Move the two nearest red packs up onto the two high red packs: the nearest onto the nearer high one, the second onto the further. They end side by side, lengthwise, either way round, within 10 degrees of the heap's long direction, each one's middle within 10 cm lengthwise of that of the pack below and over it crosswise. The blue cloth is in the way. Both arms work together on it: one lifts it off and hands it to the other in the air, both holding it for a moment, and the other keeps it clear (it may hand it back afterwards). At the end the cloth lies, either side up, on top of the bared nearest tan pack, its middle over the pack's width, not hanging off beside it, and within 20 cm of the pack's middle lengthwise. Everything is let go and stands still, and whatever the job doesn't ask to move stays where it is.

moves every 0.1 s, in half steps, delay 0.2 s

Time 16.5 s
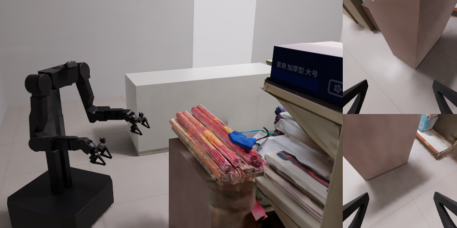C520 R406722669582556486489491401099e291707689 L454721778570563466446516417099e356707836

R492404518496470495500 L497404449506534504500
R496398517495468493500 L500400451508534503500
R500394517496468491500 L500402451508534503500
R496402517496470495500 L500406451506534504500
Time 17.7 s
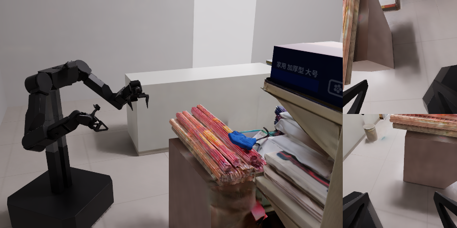C520 R399674691568552551560501420099e300686657 L446668744515579440402506484099e406671832

R494422524497470497500e535416435 L508426465516530507500
R493424520496470500500 L505428457514530509500
R495444515497476499500 L508460471509514505500e528402478
R503464507497488497500e515446468 L511492489
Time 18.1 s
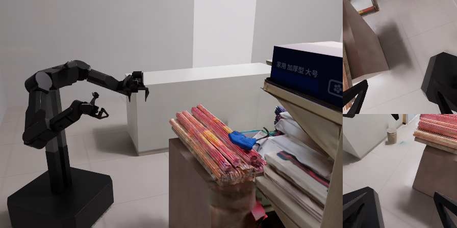C520 R396658699553550569579502438099e307674647 L445652736496584446400501509099e419646830

R499480503498492501500e503448469 L505518507
R496486495494494502500 L506516509e502474516
R501478497497496499500 L502514506e503462518
R501484502497494499500e505468485 L510504513
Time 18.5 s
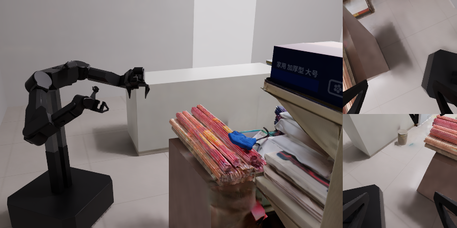C520 R396652701547549573584501446099e311665642 L445652734495585447400500510099e422635828

R501482502499494498500e503464481 L504490500
R500484494496496500500 L499496496
R500486496 Le501450514
R501490497 L497500497e503450512
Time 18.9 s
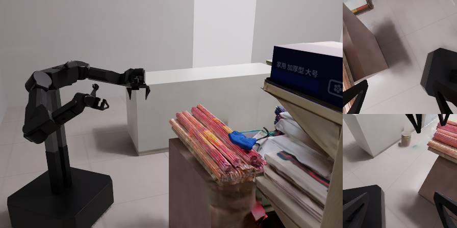C520 R396650702543549576586501450099e312661641 L446652735497586449400501509099e422631830

R499494498e499484492 L510504513507498495500
R499496498e497486493 L499506498
R499496492 L496506495
R500494494 L495508498
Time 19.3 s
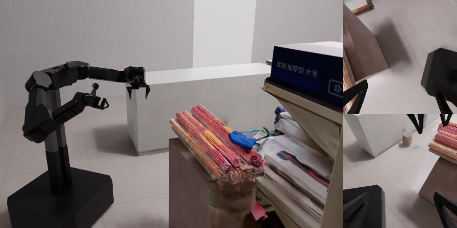C520 R396649703543549576587502450099e312660640 L446650735497585448400502509099e422627831

R500494494 L498506501
R500496494 L499504503
R499498498
hold
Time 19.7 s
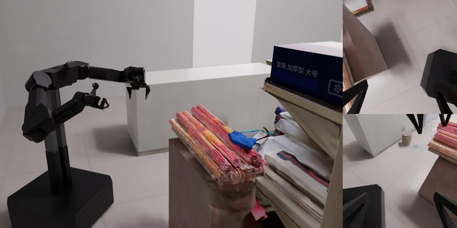C520 R396649702544549575586501450099e312659640 L446651735496585448400501509099e422627831

B504497503
B508494504
B512492505
B515489506
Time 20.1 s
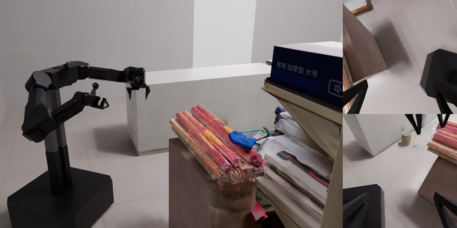C520 R396648702544549575586501450099e313659639 L446651735496585448400501509099e422627831

B516488506
B517488506
B517488506
B517488506
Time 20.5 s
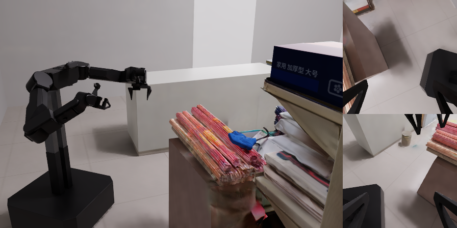C520 R399648699543549576587501451099e316659636 L449652734497585448400500507099e424627829

B517488506
B517487506
B517487506
B517487506
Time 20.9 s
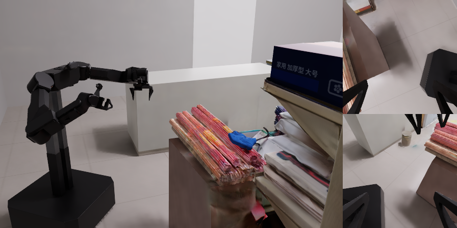C520 R403648697542549576588501452099e320659632 L452651731497585448400501506099e426627827

B517488506
B517488506
B517488506
B517488506
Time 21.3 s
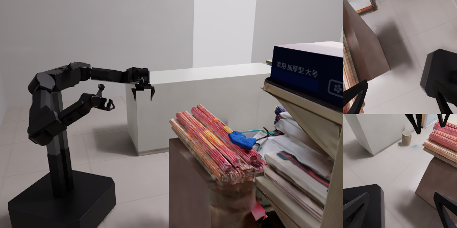C520 R407648693541549577588501453099e325659628 L456651729498585448400501505099e428627824

B517488506
B516488506
B516487506
B516487506
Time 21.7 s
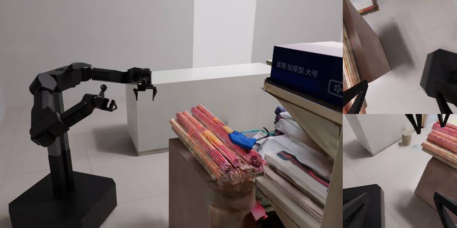C520 R410648691540549577589501454099e329659625 L459651727499585448400501504099e430627822

B517487506
B517488506
B517488506
B517488506
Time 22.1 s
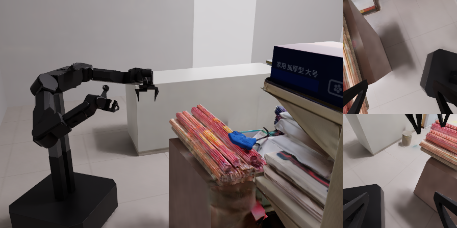C520 R414648688539549578589501455099e334659620 L462651725499585447400501502099e432627819

B517488506
B517487506
B517487506
B517487506
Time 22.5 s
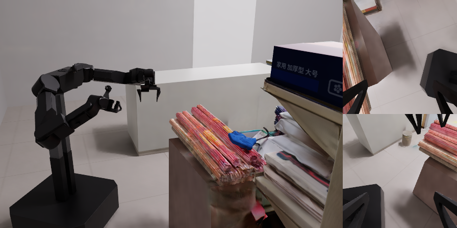C520 R417648686538549578590501456099e338659617 L465651723500585447400501501099e434627817

B517488506
B517488506
B517488506
B517488506
